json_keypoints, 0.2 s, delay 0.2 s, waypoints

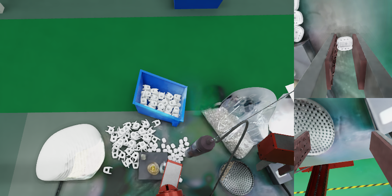R 396 -302 100, -26 5 -97, -20 -98 0, 59. L 332 18 23, -3 -4 -100, -95 32 1, 15. Camera 371 68 739, 38 1 -92, -1 -100 -1
{"right": {"points": [426.5, -308.2, 215.9, 403.4, -263.4, 100.1, 388.0, -340.8, 100.1]}, "left": {"points": [335.3, 22.8, 142.5, 315.7, 23.3, 22.8, 348.6, 12.2, 22.4]}}

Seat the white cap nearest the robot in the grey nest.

{"right": {"points": [428.3, -308.5, 215.8, 404.8, -262.7, 100.3, 388.7, -340.8, 100.1]}, "left": {"points": [378.9, 24.2, 198.0, 360.6, 20.8, 78.4, 391.8, 15.2, 78.0]}}
